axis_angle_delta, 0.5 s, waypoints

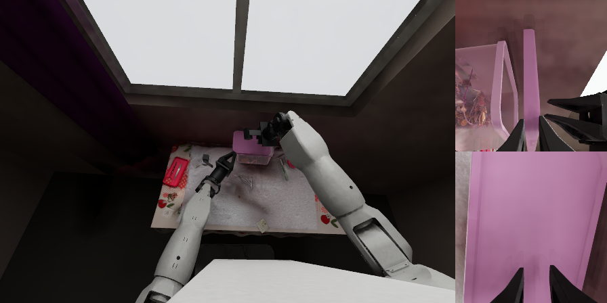R 588 -82 173, 22 26 -94, 96 9 25, 20. L 535 32 136, 83 -56 3, -5 -2 100, 11. Base. Head 0 62. Camera 160 60 878, 46 0 -89, 1 -100 1

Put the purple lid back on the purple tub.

right position: 0.0 0.0 0.0; rotation: -0.96 0.05 0.28 0.1; gripper: 2.1
left position: 0.3 -1.3 -0.1; rotation: 0.67 0.58 -0.47 0.1; gripper: 0.0
head: 0.1 -0.1
